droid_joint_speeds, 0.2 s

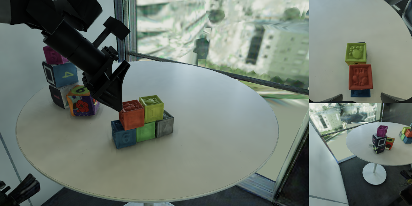R joints -6 105 92 -37 18 19, 457 -87 135, 58 -37 -72, -53 -85 0, 73. Camera 149 -409 374, 73 48 -49, 56 -83 2

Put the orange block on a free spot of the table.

[-0.01, 0.02, -0.01, 0.03, -0.01, -0.01, 0.01]
